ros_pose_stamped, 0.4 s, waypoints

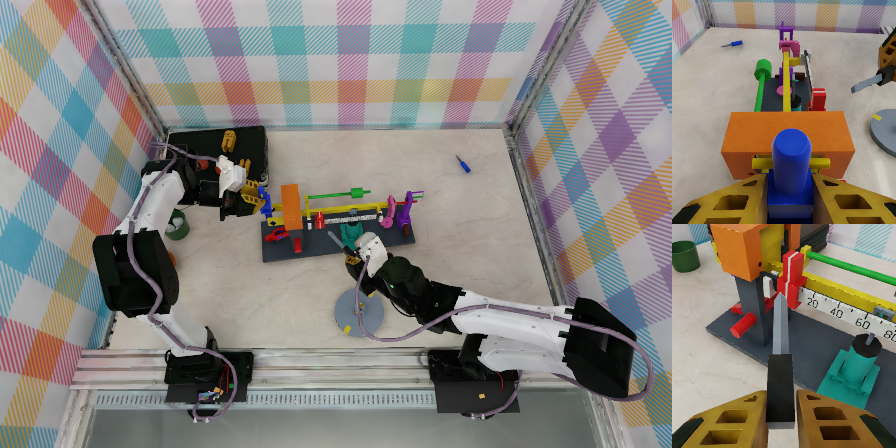R 212 -32 159, 69 61 -38, 66 -75 1, 12. L 336 179 218, 13 -93 -35, -99 -13 -1, 20. Camera -163 1 960, 50 1 -87, -1 -100 -1
right_pose: {position: {x: 0.2125, y: -0.0316, z: 0.1586}, orientation: {x: -0.774, y: -0.297, z: -0.524, w: 0.195}}
right_gripper: {position: 0.0125}
left_pose: {position: {x: 0.3362, y: 0.1795, z: 0.2185}, orientation: {x: 0.616, y: -0.542, z: 0.432, w: 0.374}}
left_gripper: {position: 0.0199}

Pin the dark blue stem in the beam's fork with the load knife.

right_pose: {position: {x: 0.2123, y: -0.0313, z: 0.1581}, orientation: {x: -0.775, y: -0.297, z: -0.523, w: 0.196}}
right_gripper: {position: 0.0000}
left_pose: {position: {x: 0.3371, y: 0.1696, z: 0.2116}, orientation: {x: 0.618, y: -0.539, z: 0.432, w: 0.376}}
left_gripper: {position: 0.0000}
